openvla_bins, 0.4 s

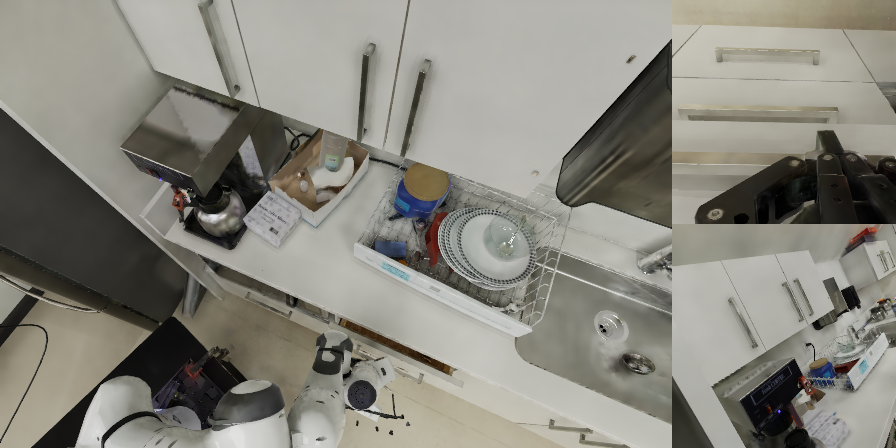R 106 469 1217, 13 16 98, -91 -36 18, 0. Camera 1185, -1 -45 -89

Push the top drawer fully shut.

137 109 137 129 128 128 0
